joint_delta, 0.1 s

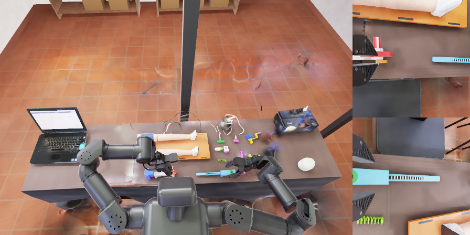R joints -109 -110 127 -118 -18 3 71, 283 -365 61, -1 47 -88, 100 0 -1, 54. L joints -108 42 -104 -131 94 62 -3, 284 23 118, 0 -31 -95, -100 -1 1, 13. Camera -82 -1 1339, 53 -2 -84, -4 -100 0

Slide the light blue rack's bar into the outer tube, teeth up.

R500500500500500500500501 L494512501493490502484501
